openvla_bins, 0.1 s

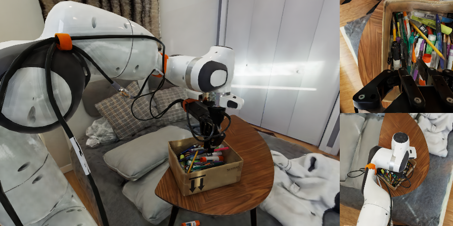R 141 127 669, -6 94 34, -33 -34 88, 22. Camera 566, -3 -89 -45

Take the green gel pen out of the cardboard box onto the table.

132 128 130 128 129 128 66
